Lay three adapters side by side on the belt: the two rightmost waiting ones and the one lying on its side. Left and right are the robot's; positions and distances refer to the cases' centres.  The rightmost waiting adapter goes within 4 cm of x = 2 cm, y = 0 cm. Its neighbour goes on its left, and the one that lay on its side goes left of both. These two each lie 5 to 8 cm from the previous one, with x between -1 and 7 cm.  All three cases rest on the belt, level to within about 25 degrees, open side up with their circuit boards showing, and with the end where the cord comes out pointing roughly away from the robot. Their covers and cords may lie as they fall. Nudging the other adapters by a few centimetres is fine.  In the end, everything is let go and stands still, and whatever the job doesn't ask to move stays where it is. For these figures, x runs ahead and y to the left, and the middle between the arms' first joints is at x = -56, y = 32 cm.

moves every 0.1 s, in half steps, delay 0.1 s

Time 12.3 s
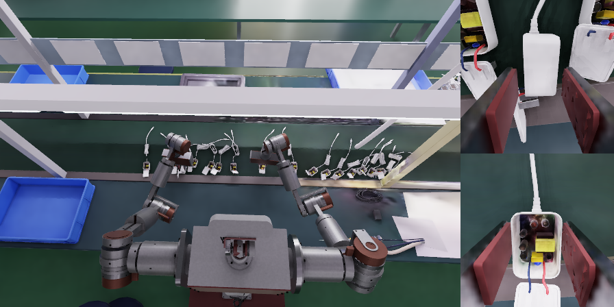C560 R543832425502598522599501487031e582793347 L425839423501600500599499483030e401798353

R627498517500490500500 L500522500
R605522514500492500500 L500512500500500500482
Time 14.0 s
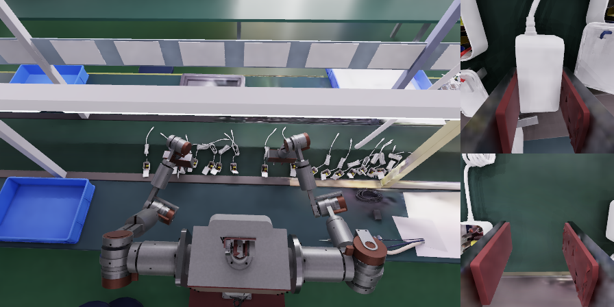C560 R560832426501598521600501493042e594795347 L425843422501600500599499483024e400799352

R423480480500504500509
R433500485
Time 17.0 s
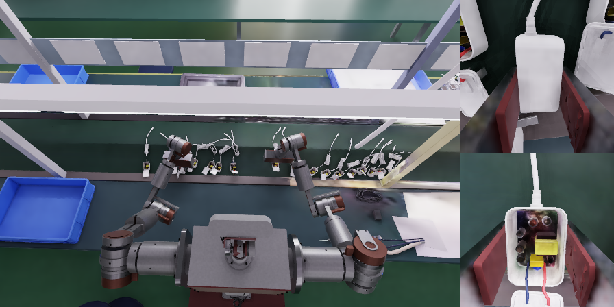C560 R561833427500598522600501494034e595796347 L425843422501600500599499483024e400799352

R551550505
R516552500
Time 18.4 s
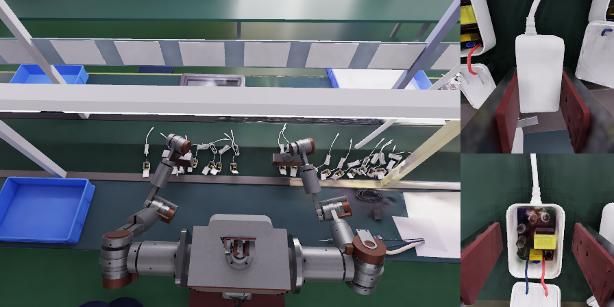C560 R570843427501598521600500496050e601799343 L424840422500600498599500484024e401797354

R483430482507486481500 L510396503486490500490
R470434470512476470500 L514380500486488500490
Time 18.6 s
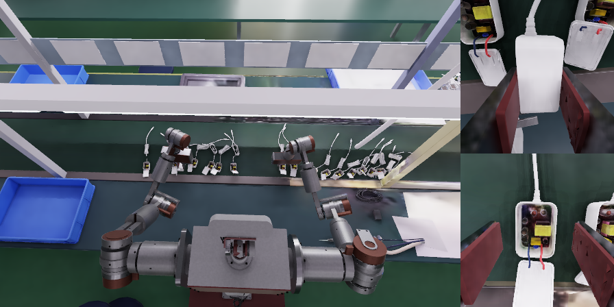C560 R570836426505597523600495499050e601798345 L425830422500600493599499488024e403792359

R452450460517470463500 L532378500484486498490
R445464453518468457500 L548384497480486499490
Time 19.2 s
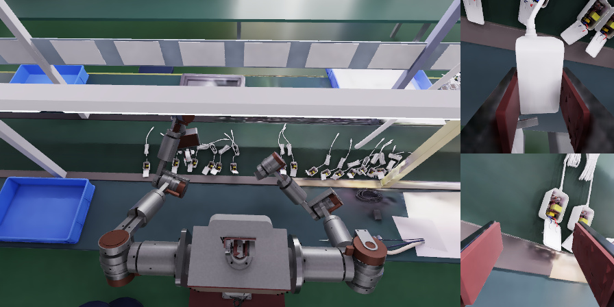C560 R554822411534581547582450528050e593798345 L442799420509597476597497522024e419770373

R439468450518466457500e454504490 L623478487491446495490
R438470448518466455500 L625484487491448495490e557488488
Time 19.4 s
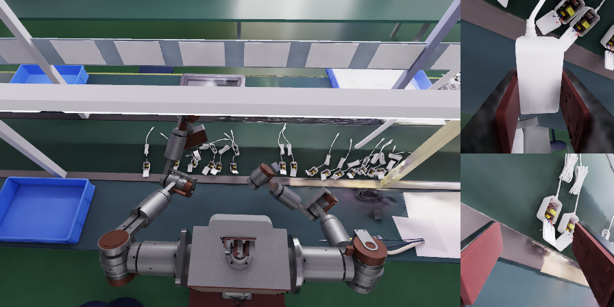C560 R548819406540571558568435533050e588798344 L455796419515596475591497542024e428767372

R438468448518466455500 L625488487491450495490e545492488
R436466448518464457500e455508482 L623488487491452495490
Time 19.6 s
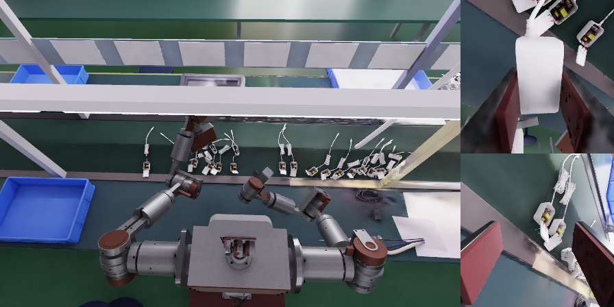C560 R541816400543560567552422537050e584798344 L469795418522594476580497560024e434766370

R437464456518464457500e458512475 L625488487491450495490
R438468460518466457500 L621490487491450495490
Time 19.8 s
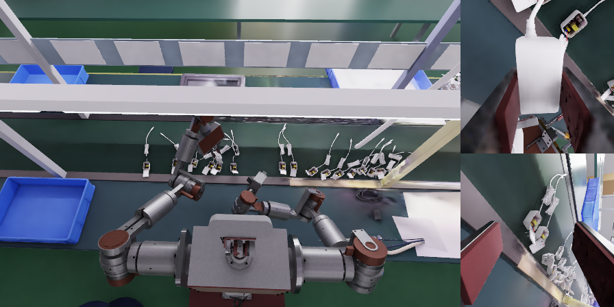C560 R535812396542548577532413537050e580799342 L482793417528593477566499575024e437766369

R438460476518466457500 L621490487491452495490
R437460484518466457500e477566394 L621490487491452495490e495490509
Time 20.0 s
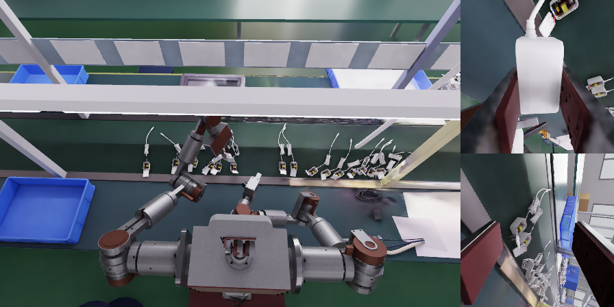C560 R530809393541538583517408534050e577800339 L491793416532592479554500584024e438766369

R437456500519468459500e488554409 L606490490494456497490e495488511
R437452513517468459500 L588492492496464499490
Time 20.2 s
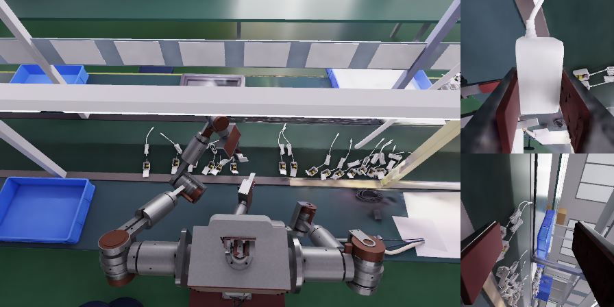C560 R523804392534526590497404529050e575807329 L506791414538591483537503593024e438765370

R447454525515472464500 L560494494498476498490
R455460528512476472500e511508492 L538496495498486498490e493488509
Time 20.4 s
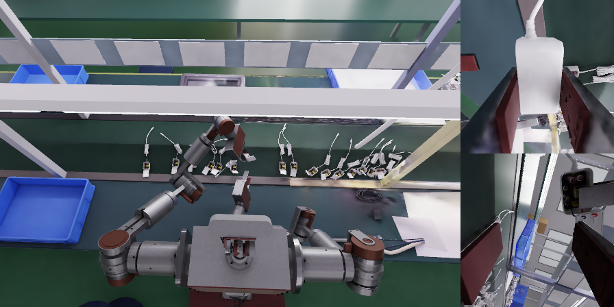C560 R516799393526515595479405521050e574810323 L514791414540591487522505597024e438763371

R473474522507484481500e508510485 L516498498498494498490e480486515
R484486514505492489500
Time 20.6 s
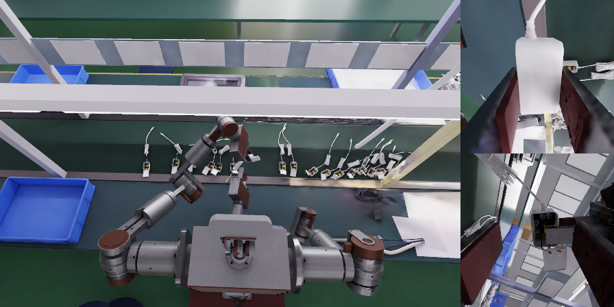C560 R511794396518508598466407514050e575811323 L519790412542590488517505598024e439762371

R493494507503496495500
Re500506488 Le493494505
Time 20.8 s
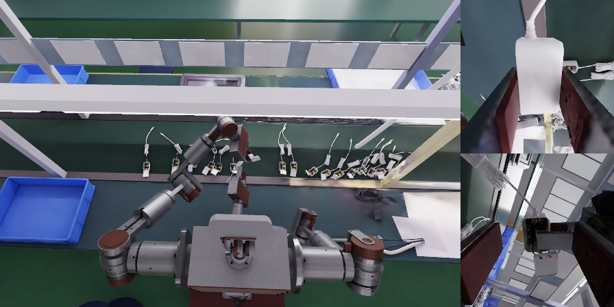C560 R509793397515505599462408511050e576812322 L519790412542590488517506598024e437761372

Re498506486 Le493494505
hold
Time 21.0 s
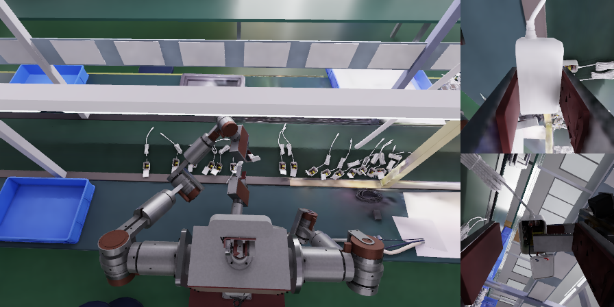C560 R509792398515504599461408510050e576812321 L519790412542590488517506598024e436761372

hold
hold
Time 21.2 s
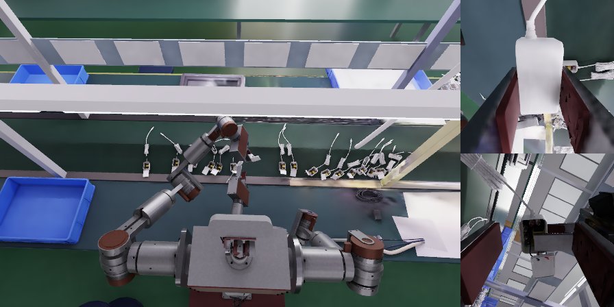C560 R509792398515505599461408510050e576812321 L519790412542590488517506598024e436761373

R503502508
R504504518
R511506533e506514473
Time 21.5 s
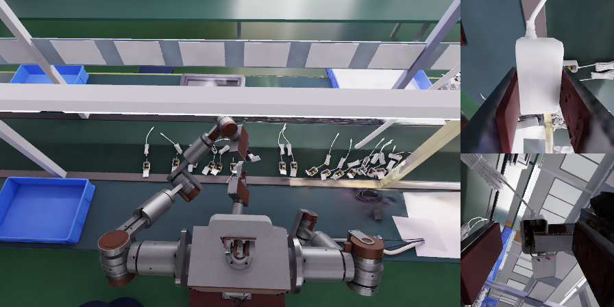C560 R509792399515505599461408510050e576812320 L519790412542590488517506598024e436761373

R514508544502498500500e512518466
R514510543
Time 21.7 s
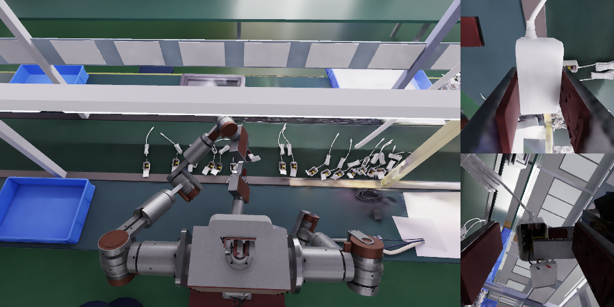C560 R510793403514504599461408509050e577813319 L519790412542590488517506598024e436761373

R509504539
R509500533e495508478
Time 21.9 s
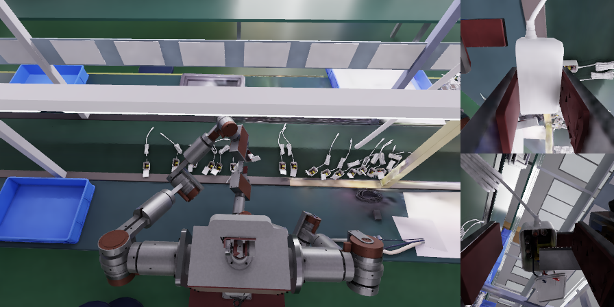C560 R512794406514504599461408509050e578814318 L519790412542590488517506598024e436761373

R508500529e492512469
R507504521
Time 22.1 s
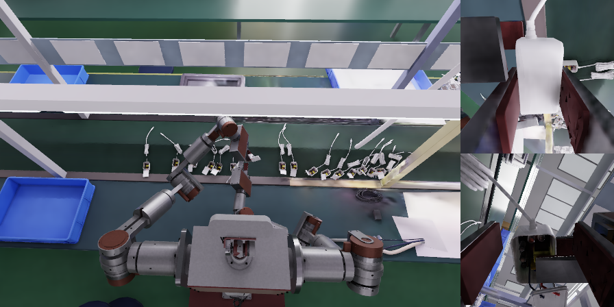C560 R513793411514504599461408509050e578814316 L519790412542590488517506598024e436761373

R507500519
R504500512500500500473
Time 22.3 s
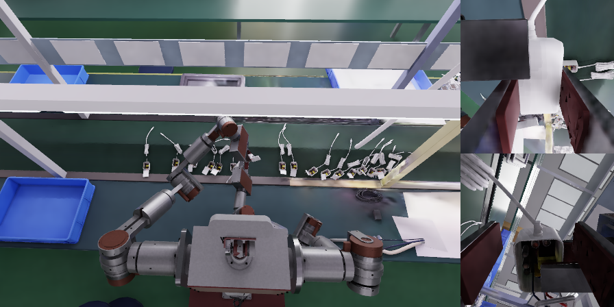C560 R513794413514504599461408509050e577815315 L519790412542590488517506598024e436761373

R503500504500500500473e491508475
R500500502500500500489e488508473
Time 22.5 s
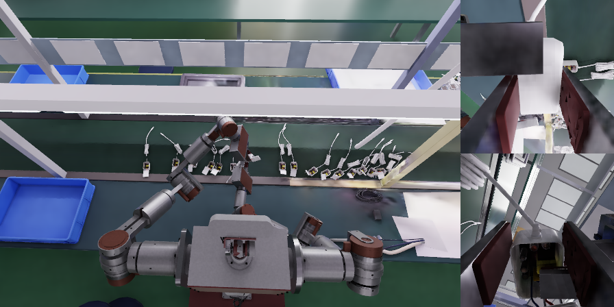C560 R514793414514504599461408509035e577815315 L519790413542590488517505598024e436761373

R500502500500500502490
R500500500500500500490
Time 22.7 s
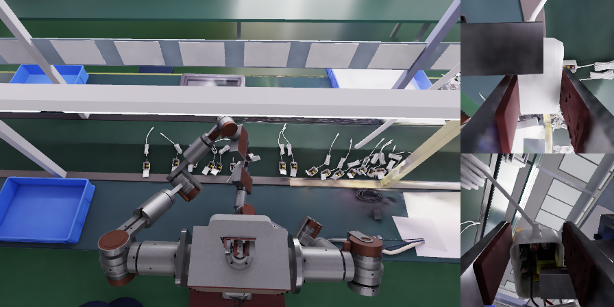C560 R514793414514503599461408509035e577816313 L519790413542590488517505598024e436761373

R502500500500500500490
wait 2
L500500500500500500514
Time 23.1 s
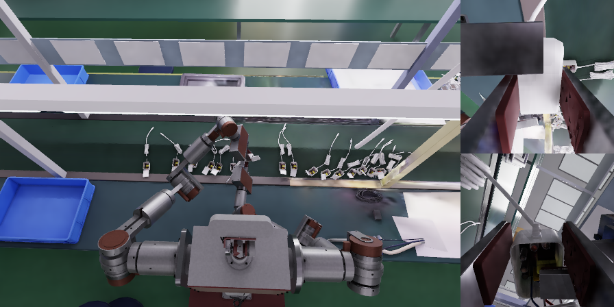C560 R514793414514504599461408509035e577816313 L519790413542590488517505598024e436761373

L500500500500500500511
Le483488510
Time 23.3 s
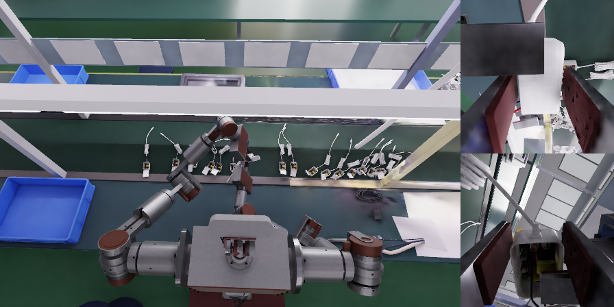C560 R514793414514504599461408509035e577816313 L519790413542590488517505598033e436761373

Re495502491 Le485488510
Re492502487 L493488505
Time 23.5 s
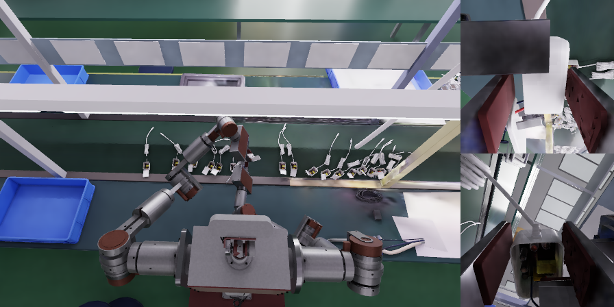C560 R514793414514503599461408509035e577816312 L519790412542590488517506598035e434760374

L492480503
L480458505
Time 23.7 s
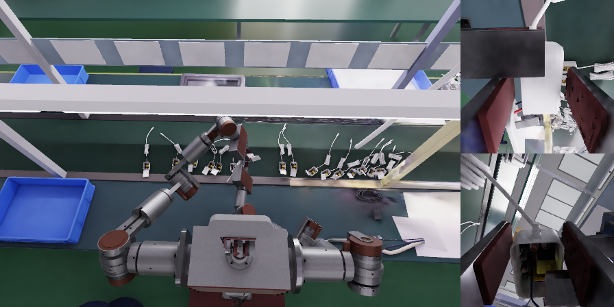C560 R514793414513503599461408508035e576816311 L518790413542590488516506598035e434760374

L471440508e461452527
R505502503499504506490 L441438508e438460531
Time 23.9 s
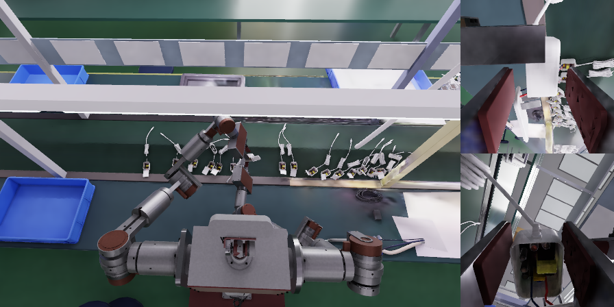C560 R514794414513503599461408508034e576816311 L516784413542590487517506598035e432757376

R509502505495510511490e474498485 L410444506
R521506509491520521490e454490490 L396462504
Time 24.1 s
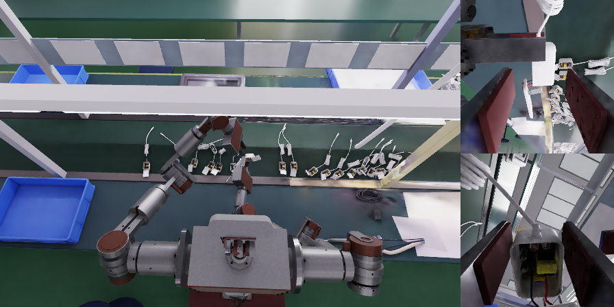C560 R514794414514504599463408509035e576816311 L512778414542590488517505598035e428753378

R530512514486526532490 L391472501
R537514517481534539490 L403480499
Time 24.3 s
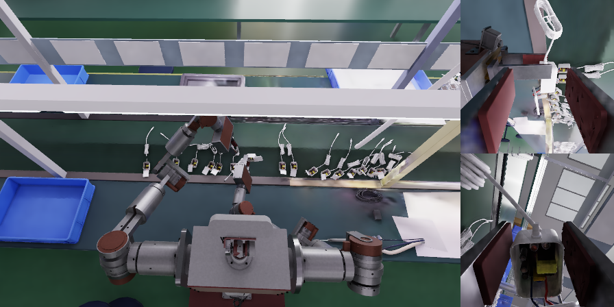C560 R517795415521509597471406515034e571815310 L501774415542590488517505598035e421753380

R543516520478538545490 L419486499
R543514520478540547490e450454551 L447490499
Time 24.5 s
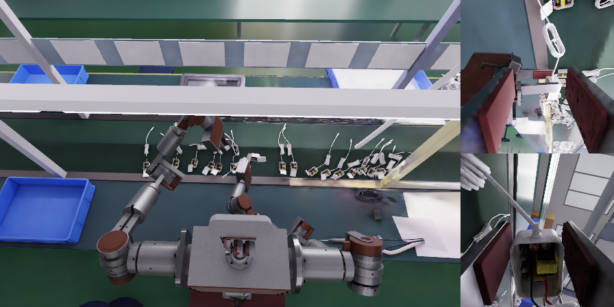C560 R522797418534522592492404526034e562811311 L488771415542590488517505598035e412755380

R543516520478540547490e465448569 L469494498
R541512523480540547490 L486498498e498506498
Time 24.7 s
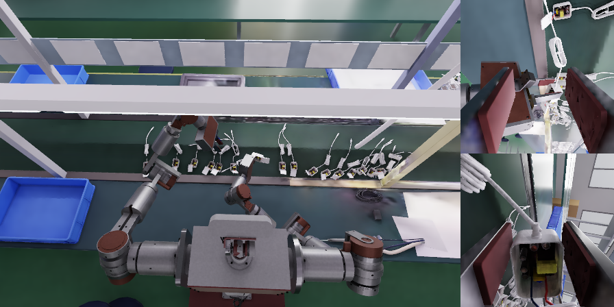C560 R526799419540533585509406533034e558807315 L483770415542590488516505599035e409755380

R541516521480540547490 L497500496e506504497
R539516521478540547490e501444581 L503500495
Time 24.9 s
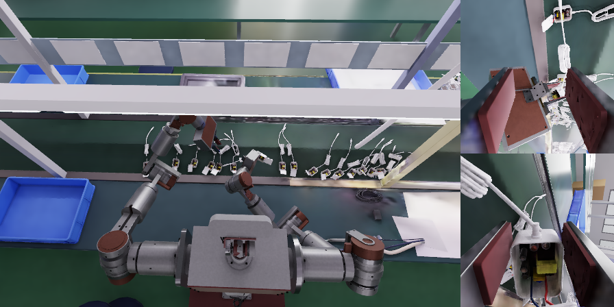C560 R532801422546551573536414537034e555801324 L481770415542590488516505599035e409756380

R539516521478540547490e504444576
R537518519478540547490
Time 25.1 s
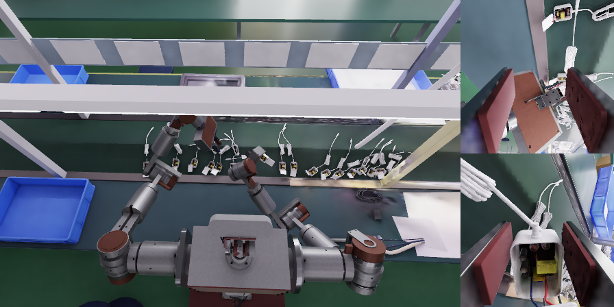C560 R534803423546561564551423537034e554796330 L481770415542590488516505599035e409756380

R535522517478540547490
R530526514478540547490e524456557
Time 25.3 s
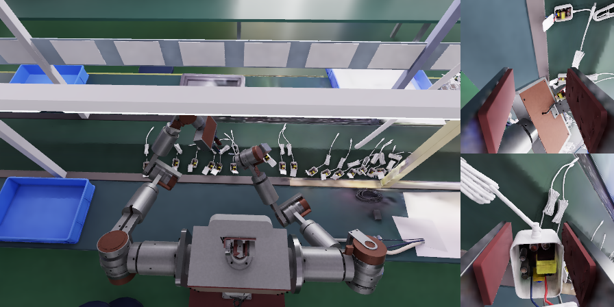C560 R540805426541577549574440532034e555790337 L482770415542590488517506598035e409756380

R526526513480540547490e536462560
R539542521479534537490
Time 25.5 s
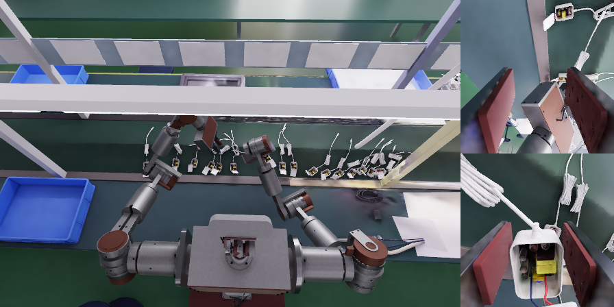C560 R542808427533587537587457524034e557785343 L482770414542590488517506598035e409756380

R546562524478526531490
R539580521478524529490
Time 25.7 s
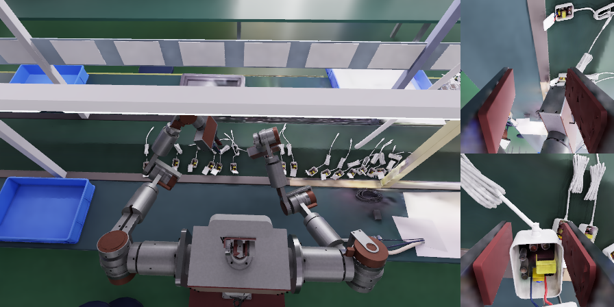C560 R546814429525594526594471516034e560783347 L482770414542590488517506598035e409756380

R530592516477524527490e552494527
R523594509479522527490e554496527
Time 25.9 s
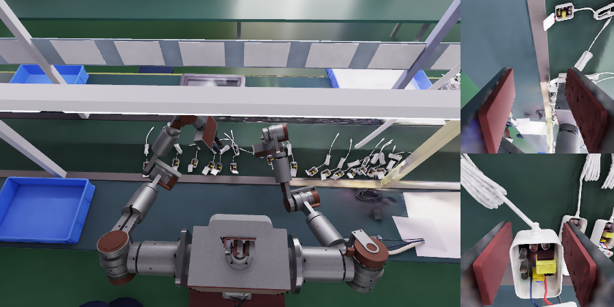C560 R550823431516597515598482509034e565782350 L482770414542590488517506598035e409756380

R523592509481520525490
R513576506484516518490
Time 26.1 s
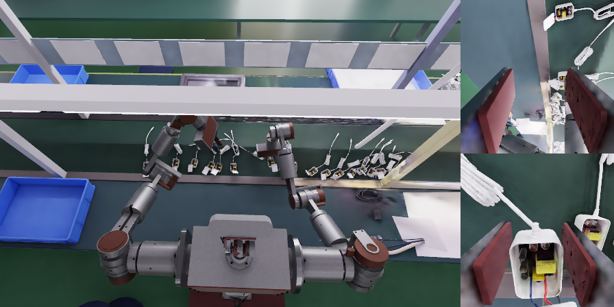C560 R552830432510599509599490504034e569781352 L482770414542590488517506598035e409756380

R509556505488512514490
R505538503495506507490 Le510506497
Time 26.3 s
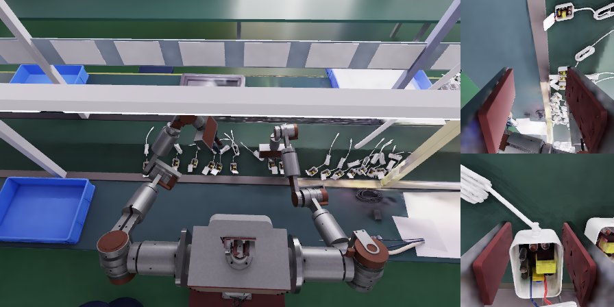C560 R553840432502600501600498497035e573780354 L482770414542590488517506598035e409756380

R502528502 Le510506497
R500518500500500500517
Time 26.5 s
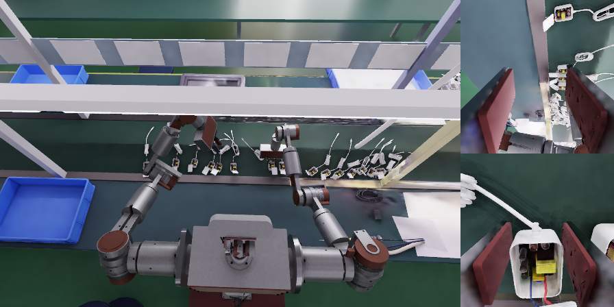C560 R554843433500600500600500496035e574780355 L482770415542590488516506599035e409756380

R500510498500500500517
R500504500500500500507
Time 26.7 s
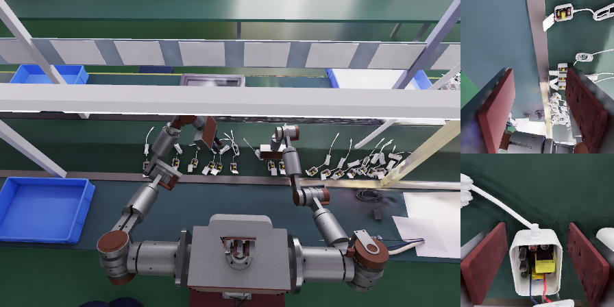C560 R554844433500600500600500496043e574780355 L482770415542590488516506598035e410756380

Re508502501
Re508504501
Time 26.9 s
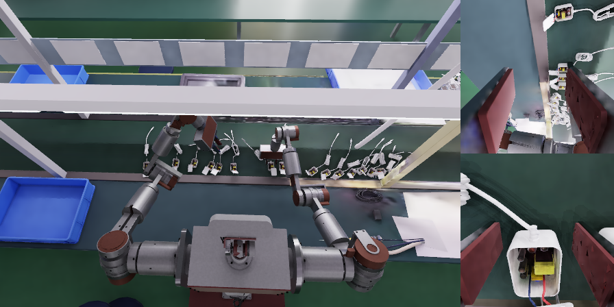C560 R554844433500600500600500496050e574780355 L482770415542590488516506598035e410756380

hold
hold
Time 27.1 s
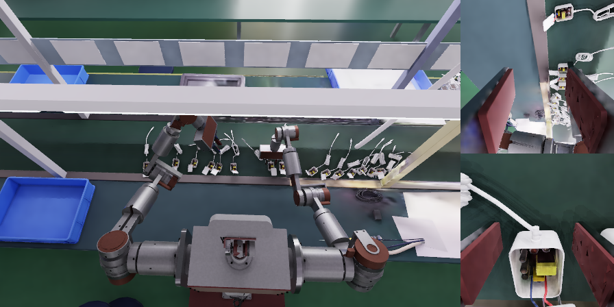C560 R554845433500600500600500496050e574780355 L482770415542590488516506598035e410756380

hold
hold
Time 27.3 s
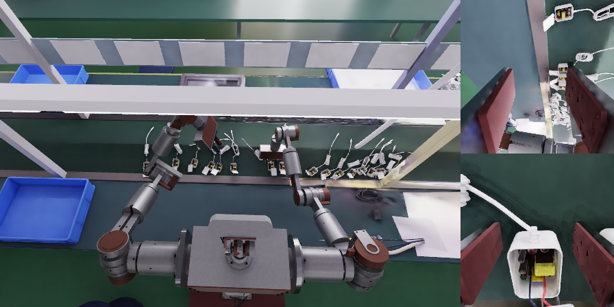C560 R554845433500600500600500495050e574780355 L482770415542590488516506598035e410756380

hold
R500490500
